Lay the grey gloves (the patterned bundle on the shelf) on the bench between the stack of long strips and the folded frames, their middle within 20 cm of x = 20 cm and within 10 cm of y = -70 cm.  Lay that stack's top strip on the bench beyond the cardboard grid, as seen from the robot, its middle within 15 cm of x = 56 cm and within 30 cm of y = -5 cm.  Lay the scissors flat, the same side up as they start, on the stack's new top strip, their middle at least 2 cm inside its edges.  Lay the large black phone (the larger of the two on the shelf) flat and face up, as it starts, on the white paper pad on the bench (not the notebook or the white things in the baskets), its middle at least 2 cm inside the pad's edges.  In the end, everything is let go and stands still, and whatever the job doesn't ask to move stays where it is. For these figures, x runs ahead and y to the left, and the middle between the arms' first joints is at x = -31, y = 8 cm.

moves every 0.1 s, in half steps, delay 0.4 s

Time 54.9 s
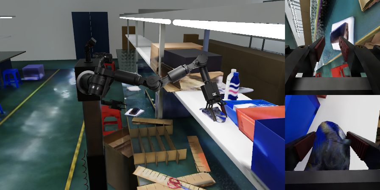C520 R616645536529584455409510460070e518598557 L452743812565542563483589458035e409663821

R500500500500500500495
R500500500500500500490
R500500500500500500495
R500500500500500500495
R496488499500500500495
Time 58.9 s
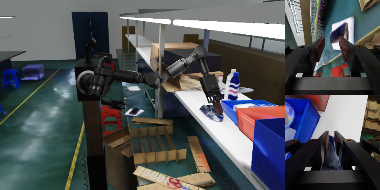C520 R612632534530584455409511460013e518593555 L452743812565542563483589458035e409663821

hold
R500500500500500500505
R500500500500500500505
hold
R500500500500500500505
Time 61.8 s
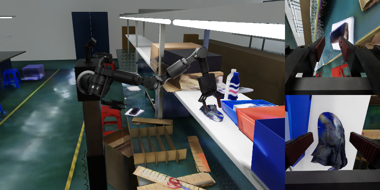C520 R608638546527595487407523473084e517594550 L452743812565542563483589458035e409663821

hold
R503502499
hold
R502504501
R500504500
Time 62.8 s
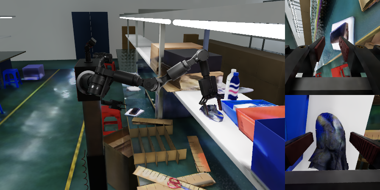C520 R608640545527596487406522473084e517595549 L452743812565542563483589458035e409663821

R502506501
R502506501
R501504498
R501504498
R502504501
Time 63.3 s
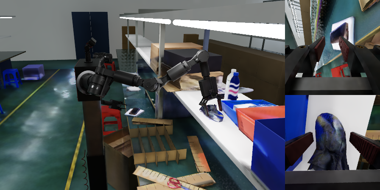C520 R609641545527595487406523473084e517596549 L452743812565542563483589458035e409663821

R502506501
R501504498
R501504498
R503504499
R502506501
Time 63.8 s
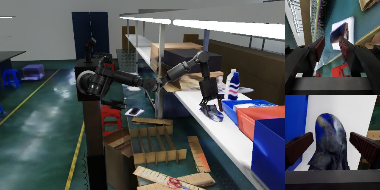C520 R609642544527595487406523473084e517596549 L452743812565542563483589458035e409663821

R500506500
R500506500
R503506499
R503504499
R502504501
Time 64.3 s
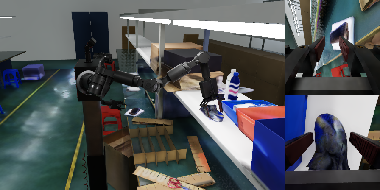C520 R610643544527595487406522473084e517597549 L452743812565542563483589458035e409663821

hold
R501504498
R501504498
R501506498
R502506501
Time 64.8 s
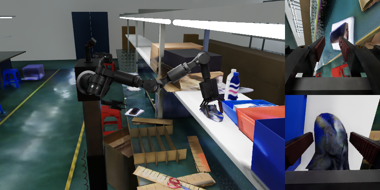C520 R610644544527595487407523473084e517597549 L452743812565542563483589458035e409663821

R502504501
R501504498
R501506498
R501506498
R502504501
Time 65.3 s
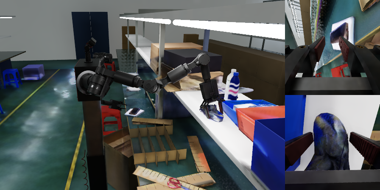C520 R610645544527595487406523473084e517598549 L452743812565542563483589458035e409663821

R502504501
R502504501
R501504498
R501504498
R500500500
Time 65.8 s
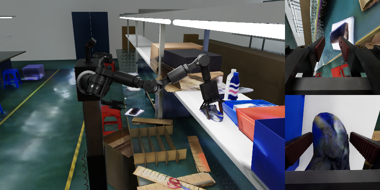C520 R611646544527595487406523473084e517598549 L452743812565542563483589458035e409663821

R500500500
hold
R500500500
hold
hold
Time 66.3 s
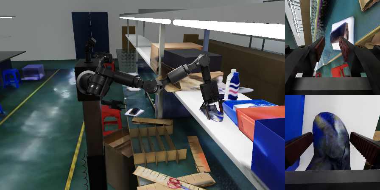C520 R611646544527595487407523472085e517598549 L452743812565542563483589458035e409663821

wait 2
R498496499500500500495
R497492501500500500495
R499494502500500500495
R500498500500500500492
R501500498500500500492
R500500500500500500492
R500498500500500500492
R500498500500500500492
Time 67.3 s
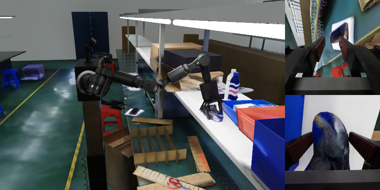C520 R610646544527596487407522472080e517598549 L452743812565542563483589458035e409663821

R500500500500500500495
R500500500500500500492
R500500500500500500495
R500500500500500500495
R500500500500500500506
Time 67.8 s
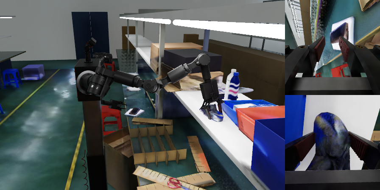C520 R611645544527595487407523472070e517598549 L452743812565542563483589458035e409663821

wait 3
R499490497
R498480493
R497464490
R496452488
R496446486
R496446486
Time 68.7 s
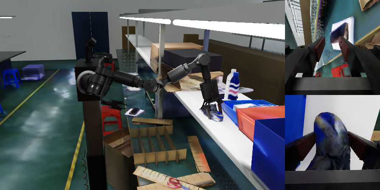C520 R611645544527595487407523472069e517596549 L452743812565542563483589458035e409663821

R497456490498502499500
R498466493498502499506
R499482497
R500494500500500500506
R500498500500500500506
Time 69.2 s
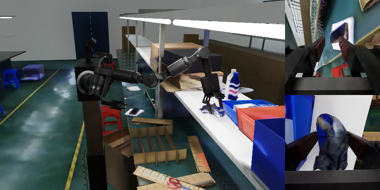C520 R610632540527595486406522473066e517588550 L452743812565542563483589458035e409663821

hold
R500500500500500500506
R502500501500500500506
hold
R500500500500500500506
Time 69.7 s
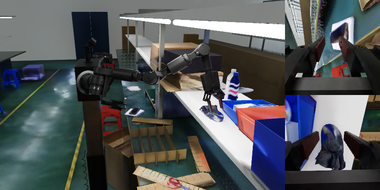C520 R609631540527595486406522473060e517585551 L452743812565542563483589458035e409663821

hold
R500500500500500500506
R500500500500500500506
hold
R500500500500500500506
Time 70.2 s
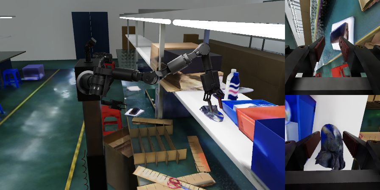C520 R609631540526596486406522473054e517585551 L452743812565542563483589458035e409663821

hold
R500500500500500500506
R500500500500500500506
hold
R500500500500500500506
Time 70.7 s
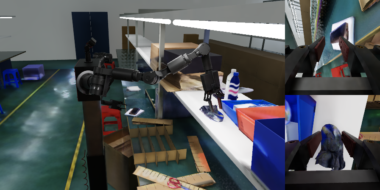C520 R609631540526596486406522473048e517585551 L452743812565542563483589458035e409663821

hold
R500500500500500500506
R500500500500500500506
hold
R500500500500500500506
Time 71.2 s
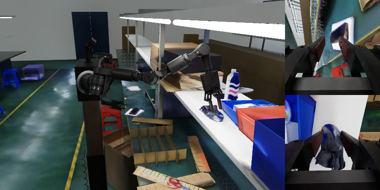C520 R609631540526596486406522473042e517585551 L452743812565542563483589458035e409663821

hold
R500500500500500500506
R500500500500500500506
hold
R500500500500500500506
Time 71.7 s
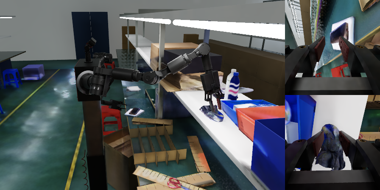C520 R609631540526596486406522473036e517585551 L452743812565542563483589458035e409663821

hold
R500500500500500500506
R500500500500500500506
hold
R500500500500500500506
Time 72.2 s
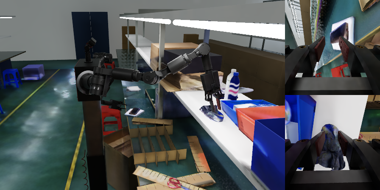C520 R609631540526596486406522473031e517585551 L452743812565542563483589458035e409663821

hold
R500500500500500500506
R500500500500500500506
hold
R500500500500500500506
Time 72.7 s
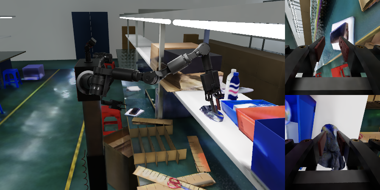C520 R609631540526596486406522473025e517585551 L452743812565542563483589458035e409663821

R500500500500500500506
hold
R500500500500500500506
hold
R500500500500500500506
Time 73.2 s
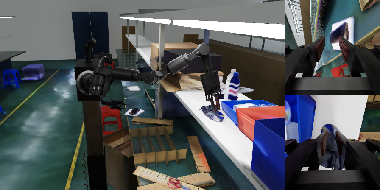C520 R609631540526596486406522473018e517585551 L452743812565542563483589458035e409663821

R500500500500500500506
hold
R500500500500500500506
R500500500500500500506
hold
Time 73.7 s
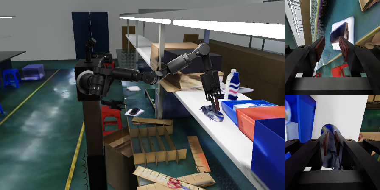C520 R609631540526596486406522473012e517585551 L452743812565542563483589458035e409663821

R500500500500500500506
hold
R500500500500500500506
R500500500500500500506
hold
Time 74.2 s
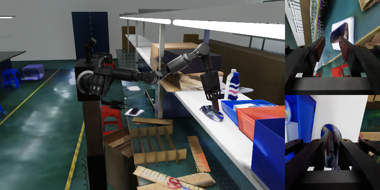C520 R609631540526596486406522473007e517585551 L452743812565542563483589458035e409663821

R500500500500500500506
R500500500500500500506
hold
R500500500500500500506
hold
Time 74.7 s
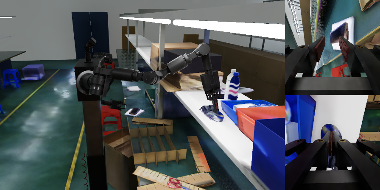C520 R609631540526596486406522473001e517585551 L452743812565542563483589458035e409663821

R502502501498500499540
R501504503496498501540
R503506503489498500540
R505510504487498502540
R507512505482498502540
R507514505482498504534
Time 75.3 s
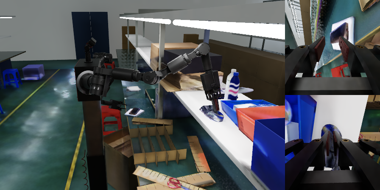C520 R609631540526595485406522473028e517585552 L452743812565542563483589458035e409663821

R506514506482498504518
R506512506482498502506
R506510506487498502500
R505508504489498500500
hold
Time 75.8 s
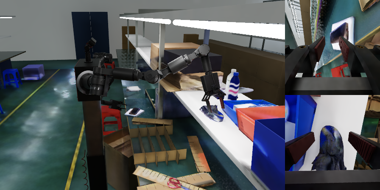C520 R611634540524592470406514468084e518585557 L452743812565542563483589458035e409663821

hold
hold
hold
hold
R500512500
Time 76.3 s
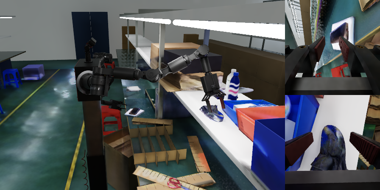C520 R612635541525590465407512466084e518586561 L452743812565542563483589458035e409663821

R500522500
R501536498
R503544499
R503538499e501522498
R503528499
R502522501
R502520501
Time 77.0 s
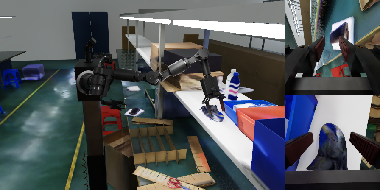C520 R612642541524590464407511466084e518591559 L452743812565542563483589458035e409663821

R501508503500502500495
R499498504500502500495
R499496504500500500495
R499498502500500500494
R500500500500500500494
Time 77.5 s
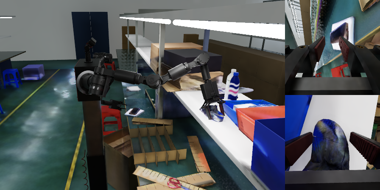C520 R612647541524590464406511466084e518595558 L452743812565542563483589458035e409663821

R500500500500500500495
R502500501500500500494
R502500501500500500494
R500500500500500500495
R500500500500500500494
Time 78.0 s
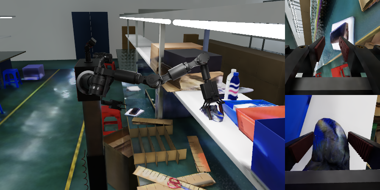C520 R612646541524590464406511467074e518594559 L452743812565542563483589458035e409663821

R500500500500500500494
R500500500500500500495
R500500500500500500507
hold
hold
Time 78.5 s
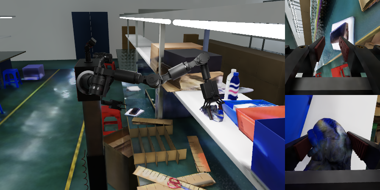C520 R612646541524590464406511467070e518594559 L452743812565542563483589458035e409663821

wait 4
R496498499
R490496499500498500500
R479498493
R473500486502502501500
R465502479508522503500
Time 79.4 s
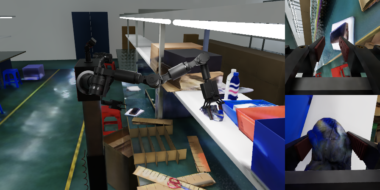C520 R612645541524590464406512467070e518595558 L452743812565542563483589458035e409663821

R459500477513540500500
R453502477517550500500
R451500476520552498500
R451500476524556498500
R452504474529558495500
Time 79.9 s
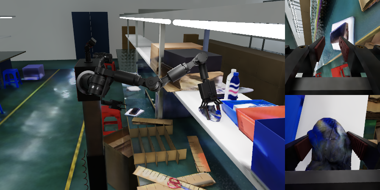C520 R604645539519592467402514486070e518597553 L452743812565542563483589458035e409663821

R457504476531558492500
R457504476531560492500
R463504478529560489500
R467506480527560488500
R472504482520556490500
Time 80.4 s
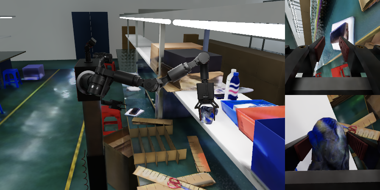C520 R592646533509598483410515542070e517599547 L452743812565542563483589458035e409663821

R476504485516554491500
R482502490513550492500
R486504493510546495500
R491502497508538496500
R494502498506530496500
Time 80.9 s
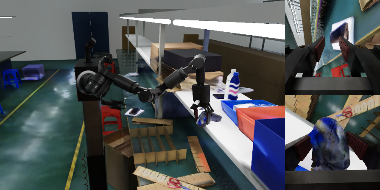C520 R586646529514599497443510582069e515607539 L452743812565542563483589458035e409663821

R498502499505522498500
R498502499503514499500
R500500500500506500500
hold
hold
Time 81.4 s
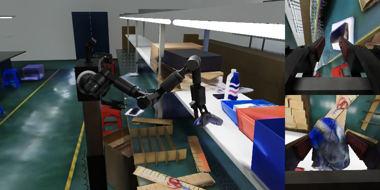C520 R584647528517599499473506596069e514613539 L452743812565542563483589458035e409663821

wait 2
R500488500
R502478501501500498500
R506466502501500496500
R508460501
R508458501501500496500
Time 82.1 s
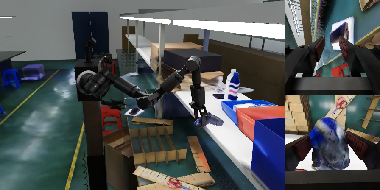C520 R584646528517599499475505597069e514612540 L452743812565542563483589458035e409663821

R508456501
R508456501501500496500
R506456500502500494500
R506464502
R506470502
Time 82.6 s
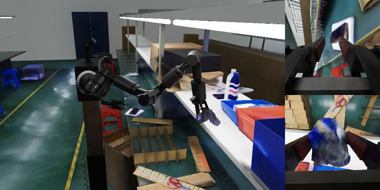C520 R585638529519598500476505597069e515606540 L452743812565542563483589458035e409663821

R504482501
R500494500
hold
hold
R489496494500496500500
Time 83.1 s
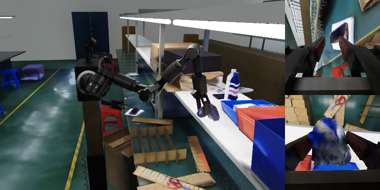C520 R587630529521598501476504597069e516600540 L452743812565542563483589458035e409663821

R477492486500492500500
R455486471500486500500
R437480461499482502500
R427476453499480502500
R426476453499480502500
R431484455497478501500
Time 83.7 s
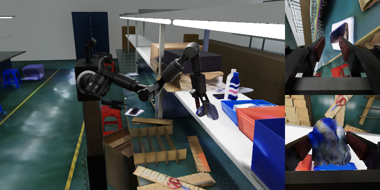C520 R582628526521598502469505595069e515600537 L452743812565542563483589458035e409663821

R438492455497476503500
R450516457496472505500
R460536458494466504500
R477572458492456504500
R489600458492448506500
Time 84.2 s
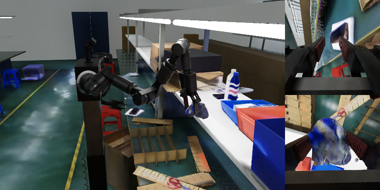C520 R564623515519598505449505586069e510603526 L452743812565542563483589458035e409663821

R495616460491446507500
R497618461491446507500e457564466
R497618461491446507500e453562464
R492618461489444507500
R489616466488446504500
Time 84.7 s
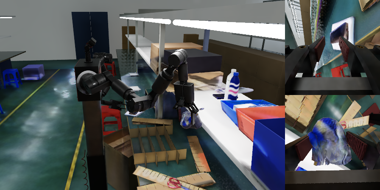C520 R559641505513599504417508555069e503614517 L452743812565542563483589458035e409663821

R487614470487446502500
R484610473485446499500
R481608476484446497500
R476606479485446495500e411566471
R472604482483446494500e401560469
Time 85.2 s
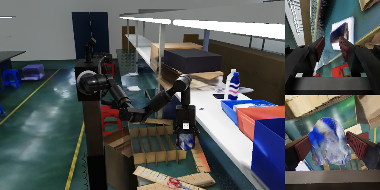C520 R558670496508600499400508505069e491630511 L452743812565542563483589458035e409663821

R468602482481446493500
R467602484484446492500
R467602486484446492500
R467602486484448492500
R466602488484448490500e380520481
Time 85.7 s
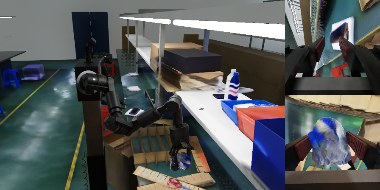C520 R554695491517598490412510453069e470646506 L452743812565542563482589458035e409663821

R468604489484450490500e380508481
R470602487484458490500
R477598492489466490500
R484596497493474489500
R490596499494480487500
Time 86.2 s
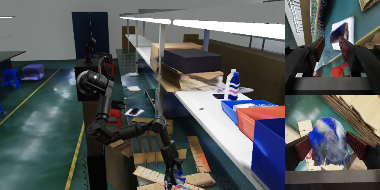C520 R548723487533593487451505413069e442656504 L452743812565542563482589458035e409663821

R501590498495486490500
R508584496499490491500
R522570491499496496500
R537560492
R545554493
